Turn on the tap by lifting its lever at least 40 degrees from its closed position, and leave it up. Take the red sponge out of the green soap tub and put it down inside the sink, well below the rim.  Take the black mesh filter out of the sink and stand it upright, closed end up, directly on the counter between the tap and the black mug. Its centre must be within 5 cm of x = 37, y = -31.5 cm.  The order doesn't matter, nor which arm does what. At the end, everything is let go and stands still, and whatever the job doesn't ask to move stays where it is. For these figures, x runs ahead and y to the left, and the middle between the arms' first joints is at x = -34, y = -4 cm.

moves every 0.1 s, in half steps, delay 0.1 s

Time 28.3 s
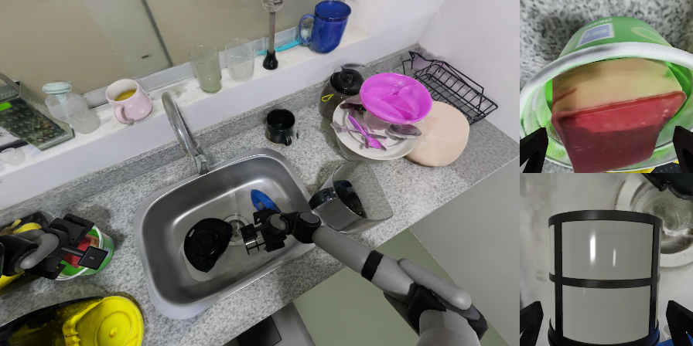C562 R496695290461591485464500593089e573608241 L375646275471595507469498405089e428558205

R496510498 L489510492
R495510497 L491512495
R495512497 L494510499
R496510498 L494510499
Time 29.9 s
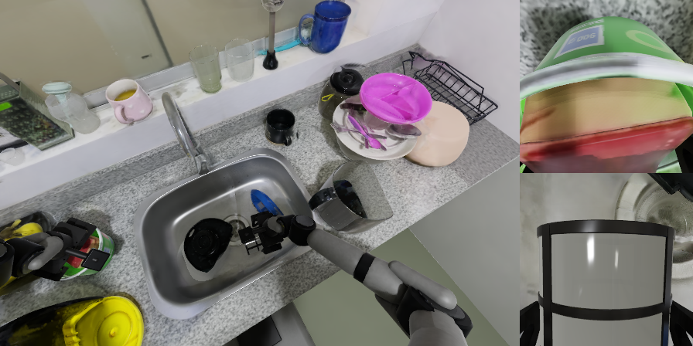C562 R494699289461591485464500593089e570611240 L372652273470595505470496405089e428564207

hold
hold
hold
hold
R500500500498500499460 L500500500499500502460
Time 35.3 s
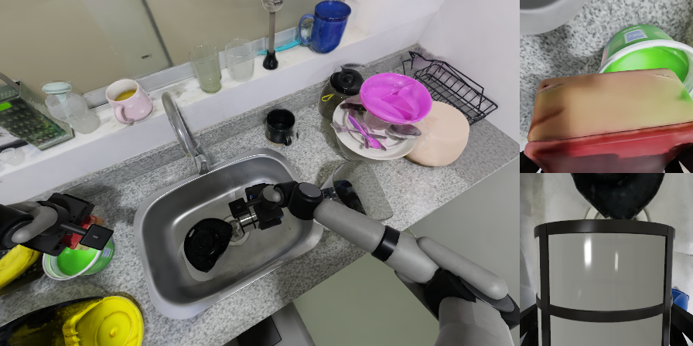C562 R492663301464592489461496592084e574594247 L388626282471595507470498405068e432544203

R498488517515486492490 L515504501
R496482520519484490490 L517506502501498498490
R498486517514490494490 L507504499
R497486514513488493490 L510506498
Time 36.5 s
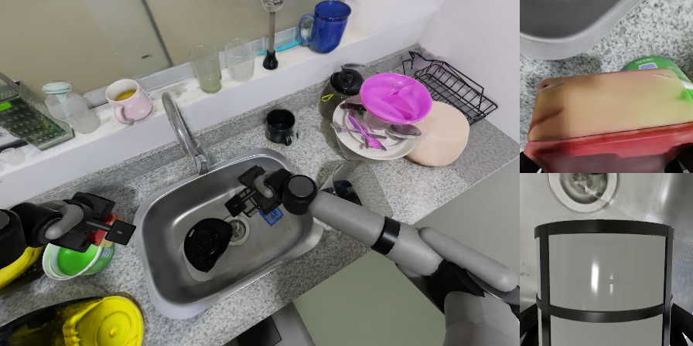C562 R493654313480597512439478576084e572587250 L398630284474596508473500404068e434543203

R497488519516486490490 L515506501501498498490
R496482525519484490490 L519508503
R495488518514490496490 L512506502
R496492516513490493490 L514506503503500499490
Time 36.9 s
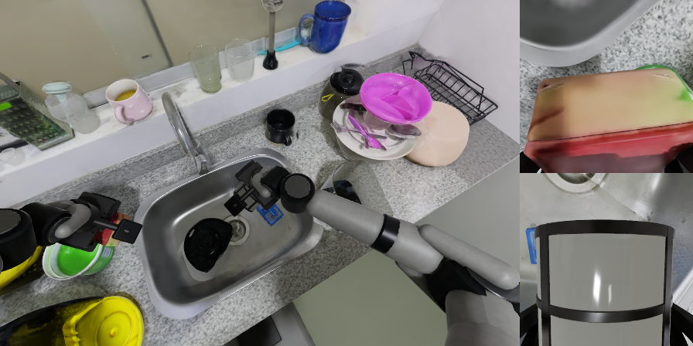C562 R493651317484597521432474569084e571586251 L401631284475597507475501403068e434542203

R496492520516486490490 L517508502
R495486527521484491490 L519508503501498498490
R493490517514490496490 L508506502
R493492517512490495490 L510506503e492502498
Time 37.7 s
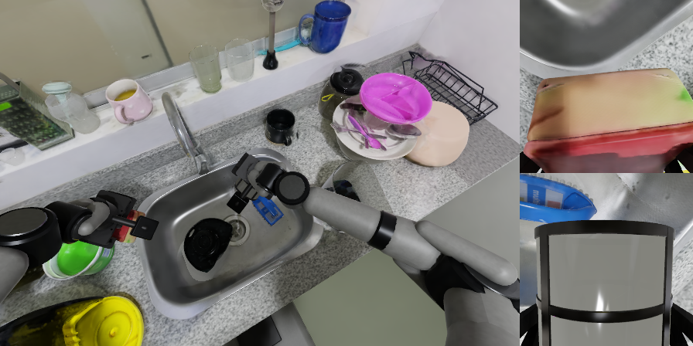C562 R493647326491592539419471551084e569584252 L409632286477597509476504403067e434542203

R488492527521484491490 L522516500502498496490
R489494521515486492490 L524516501
R490496515512488495490 L526516502502498496490
R491498513511490497490 L528516503
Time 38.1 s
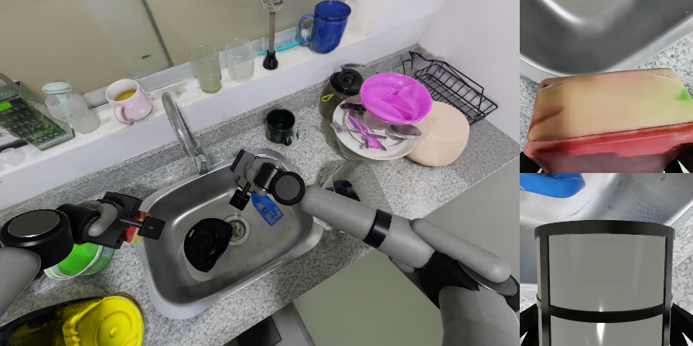C562 R492645331493587548413471541084e568584253 L413634286479597510478505403067e435542204

R491500513511490497490 L526518502502498496490
R489500512510490494490 L529518501
R489498512510492494490 L529518501502498496490
R489498508508494497490 L520514501
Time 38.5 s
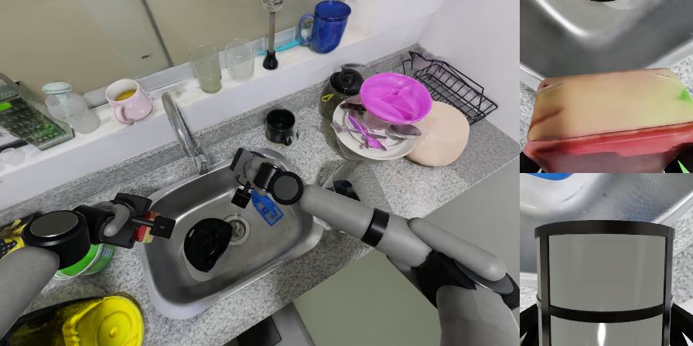C562 R492645334494584554411471534084e567584253 L418637287480598510480506402067e436542204

R489500508508492497490 L517514502503498499490
R491502509506492497490 L520516501504498497490
R491502509506492497490 L529518501
R490500511509492496490 L529520501502498496490
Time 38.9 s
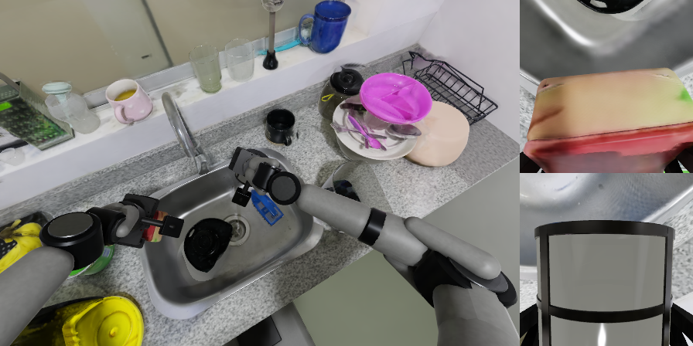C562 R491644336494582557409472530084e566585253 L422639287482598512481508402067e436543205

R490500511509492496490 L529520501
R489502508508492497490 L529520501502498496490
R488500510508492497490 L529520501
R491500509509492496490 L526518502502498496490
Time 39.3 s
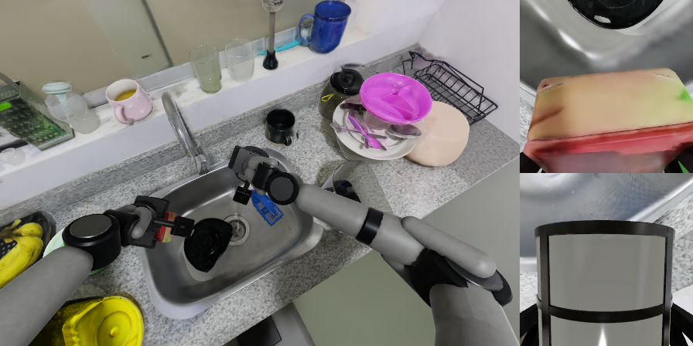C562 R491644338494578562407473525084e565585254 L428642288483598512484509402067e437544206

R489502508509492496490 L529518501503498495490
R488502510507492495490 L529518501
R488502510507492495490 L529520501502498496490
R488500510508492497490 L529520504
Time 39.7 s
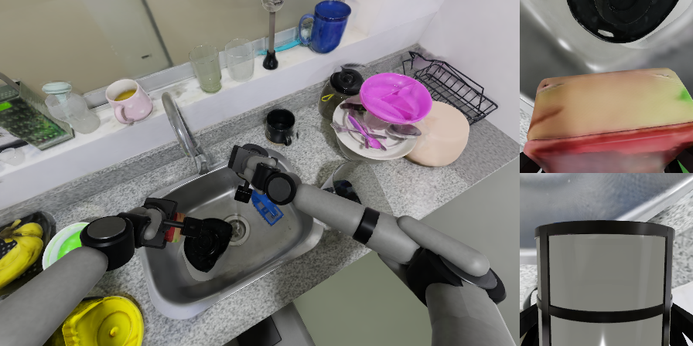C562 R490644340494576565405475521084e564586254 L432645288485598513485511402067e438545207

R488502510508490497490 L530520502503500495490
R490504511509490496490 L530520502503498495490
R489502508509492496490 L527518501
R487502507507492495490 L528518503502498496490
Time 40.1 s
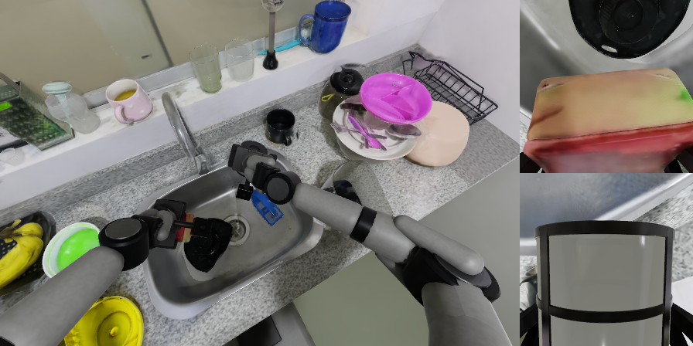C562 R490644343493572569404476515084e563586255 L438648288486598514488512402067e439547209

R486502509506492497490 L530518502
R488502510508492497490 L529520501503498495490
R488502510509492496490 L529522501
R489504508507492495490 L529522501504498497490
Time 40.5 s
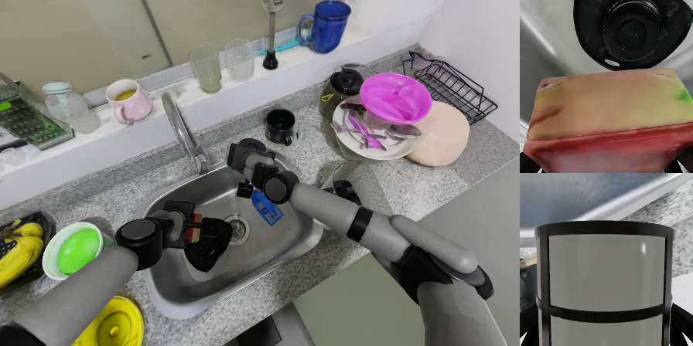C562 R489644345492569572403478511084e561587255 L443651289488598515489514402067e440548210

R487504507507492495490 L529520501504498497490
R488500510509490496490 L530520500503498495490
R486500509509490496490 L529520501
R489502508507492495490 L527520501502498496490
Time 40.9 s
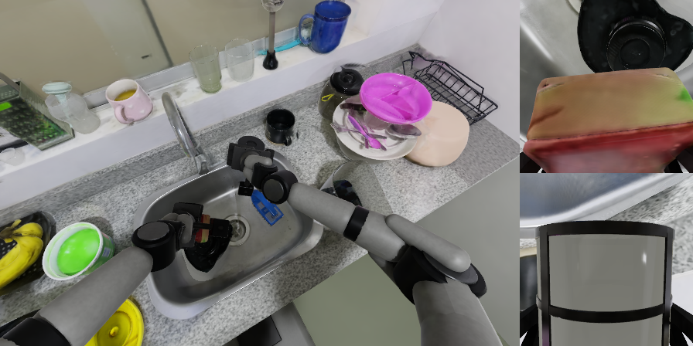C562 R488644348491565576402481505084e560587255 L448655289490598516491515402067e441551212

R487504507506492497490 L529518501
R486502509506492497490 L528518503503498495490
R488502510507492495490 L529520501503498495490
R486502509509490496490 L527522501
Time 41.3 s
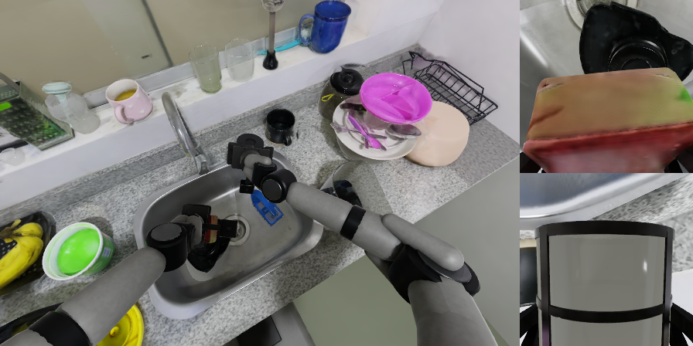C562 R488644350491562578401483502084e559588256 L453658289492598517493517402067e442553213

R486502506509490496490 L526520502504498497490
R487504507507492495490 L530520502
R489504508506492497490 L526518502502498496490
R487502507506492497490 L526518502503498495490
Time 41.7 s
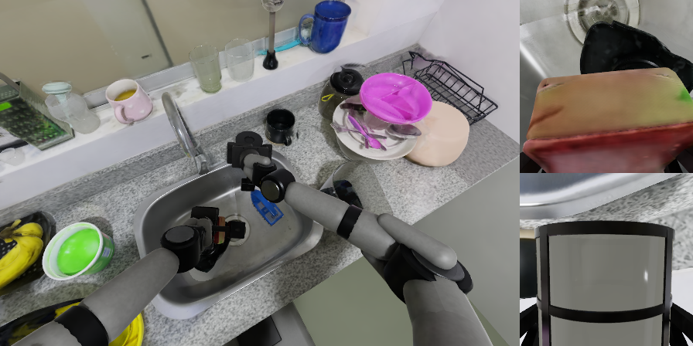C562 R487644353489558581401486496084e557589256 L459662289494598518494518402067e443556214

R487502507507492495490 L522518505505496496490
R487504507509492496490 L520520504
R486504506509490496490 L525522504502498496490
R487504507507492495490 L527522505503498495490
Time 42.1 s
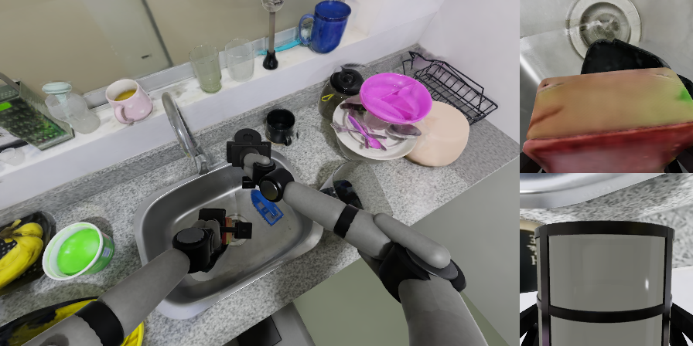C562 R486644355487554583401489492084e555589256 L464665289496598519496519402067e444559216

R489506508507492495490 L525522504
R485502508508490497490 L523520503504496497490
R486502506506492497490 L523520503504496497490
R487502507507492495490 L523520503
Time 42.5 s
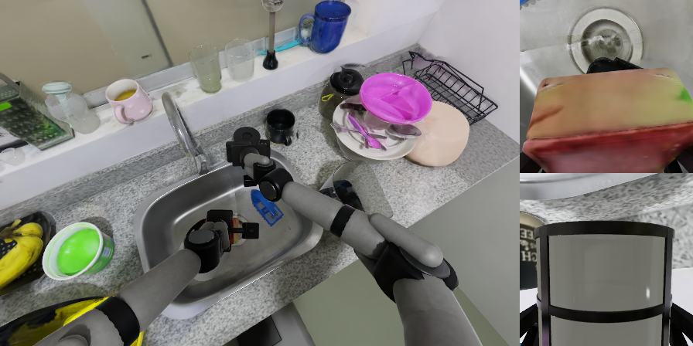C562 R485644357486550585401493488084e554590256 L469669289497598521499521402067e446563217

R486502506509492496490 L520522504
R486504504506492497490 L520524506
R487506502505494498490 L520526506
R488506505506494497490 L518526505
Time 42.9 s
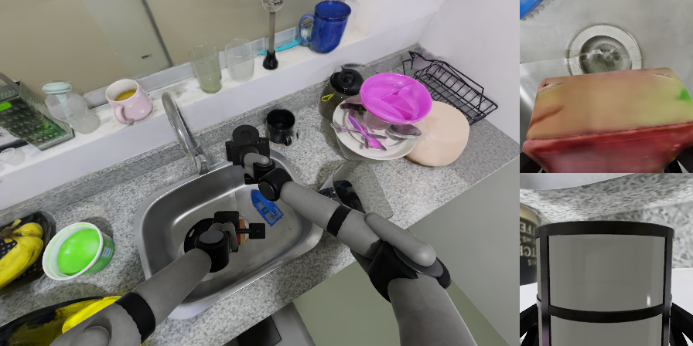C562 R484644359484547587401496484084e552591257 L473673290498598520501520402067e448567218

R488506505506492497490 L515526506
R487508502506492497490 L515526506
R487506502506494497490 L515526506
R487506502506494497490 L516526504
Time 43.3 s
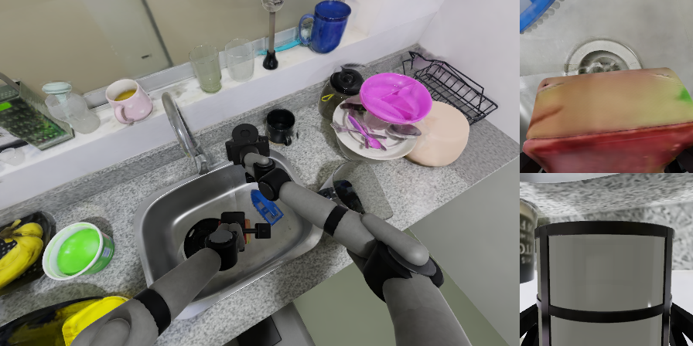C562 R484645361483544588402498482084e550591257 L477677291499598520501520402067e451571219

R486512504503494499490 L513528505
R486516506 L511528506
R485516508 L512530504
R483514507 L514530503
